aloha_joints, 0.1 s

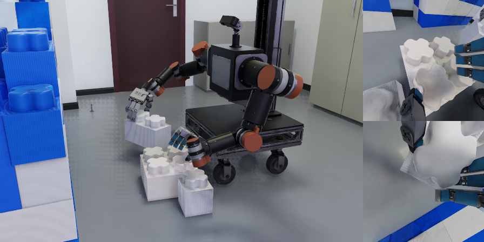R joints 148 -38 -2 74 13 29 -147, 497 -428 310, 11 -29 -95, -93 -38 1, 66, tips -99 -40 148, -130 -155 145, -99 -168 142, -36 -123 114. L joints -110 -86 -78 56 -85 -92 -43, 378 142 244, 50 -2 -87, 18 -98 12, 116, tips -103 43 145, -141 181 139, -111 195 139, -79 207 138. Camera 943 1677 1041, -32 -88 -34, -94 34 0
[-1.926, -1.492, -1.356, 0.970, -1.477, -1.604, -0.745, 0.80, -0.103, 0.043, 0.145, -0.141, 0.181, 0.139, -0.111, 0.195, 0.139, -0.079, 0.207, 0.138, 2.579, -0.661, -0.028, 1.289, 0.231, 0.512, -2.563, 0.47, -0.099, -0.040, 0.148, -0.130, -0.155, 0.145, -0.099, -0.168, 0.142, -0.036, -0.123, 0.114]

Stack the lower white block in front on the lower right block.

[-1.926, -1.492, -1.356, 0.970, -1.477, -1.604, -0.745, 0.80, -0.103, 0.044, 0.145, -0.141, 0.181, 0.139, -0.111, 0.195, 0.139, -0.079, 0.206, 0.138, 2.477, -0.756, -0.016, 1.137, 0.297, 0.587, -2.675, 0.40, -0.100, -0.040, 0.148, -0.131, -0.156, 0.145, -0.100, -0.168, 0.142, -0.036, -0.123, 0.113]
